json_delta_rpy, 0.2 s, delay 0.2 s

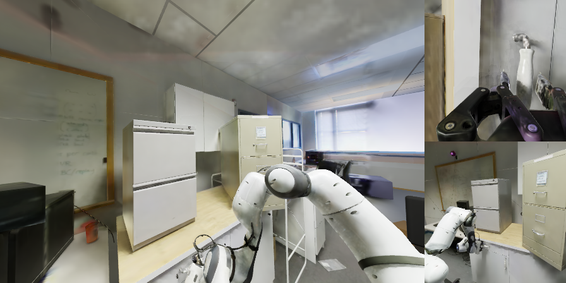R 655 196 -82, 91 -17 -38, -40 -4 -92, 41. Camera 46 496 545, 82 -58 2, -58 -82 -3

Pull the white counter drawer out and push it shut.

{"arm": {"position": {"x": -6.8, "y": -0.1, "z": -1.0}, "grip": 0.00}}
